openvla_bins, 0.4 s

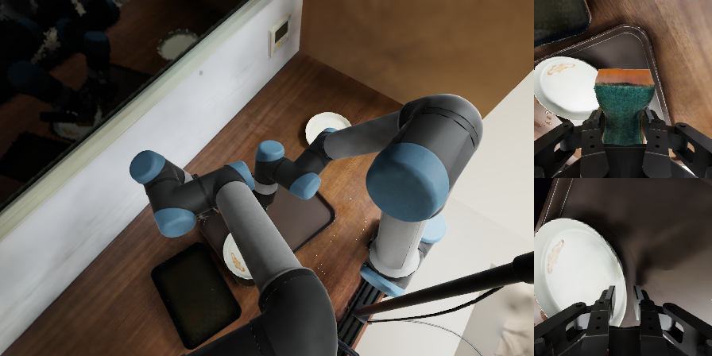R -25 143 1076, -12 76 64, 25 -60 76, 22. L -164 76 955, 35 36 87, -29 -84 46, 39. Camera 1065, 0 -45 -89

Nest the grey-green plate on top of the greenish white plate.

128 132 131 128 128 128 22 128 128 128 128 128 128 0
